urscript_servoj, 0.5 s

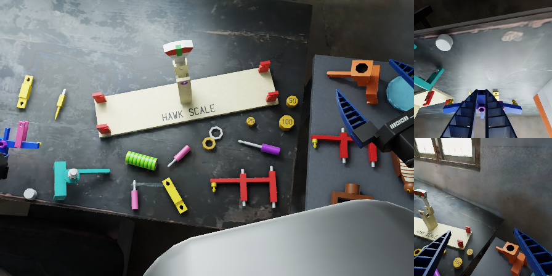R joints 28 -10 -31 -132 97 -49 33, 346 -317 225, 93 27 -25, 28 -96 2, 102. L joints -14 63 -14 -96 -112 -61 105, 418 347 75, 37 -20 -91, 47 88 0, 12. Camera 126 7 869, 28 -7 -96, -23 -97 0
servoj([0.4864, -0.1707, -0.5391, -2.3011, 1.6931, -0.8570, 0.5705]) # right
rq_move(0) # right
servoj([-0.2502, 1.0983, -0.2495, -1.6828, -1.9594, -1.0624, 1.8259]) # left
rq_move(225) # left

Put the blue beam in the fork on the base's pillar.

servoj([-0.3174, 1.0826, -0.2980, -1.6797, -1.9192, -1.0790, 1.7375]) # left
rq_move(255) # left
